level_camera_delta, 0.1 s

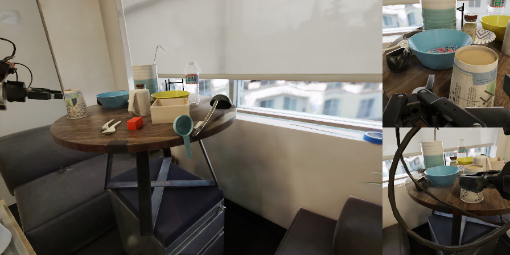R -537 109 771, 78 23 58, 59 3 -81, 88. Camera 206, -2 34 94, 100 5 0

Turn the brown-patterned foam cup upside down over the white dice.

R498482479497503499501
